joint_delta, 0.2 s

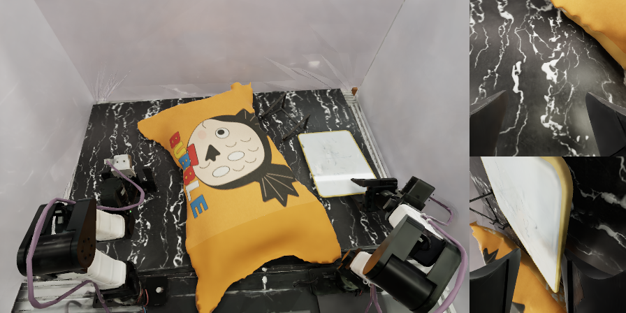R joints -45 71 24 -4 -32 56, 263 -400 60, 75 1 -67, -67 -2 -75, 48. L joints 5 90 13 60 4 -3, 353 322 52, 96 2 -30, 4 -100 7, 89. Camera -102 18 841, 55 -3 -84, -5 -100 0

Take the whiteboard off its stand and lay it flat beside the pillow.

R482489479450514458501
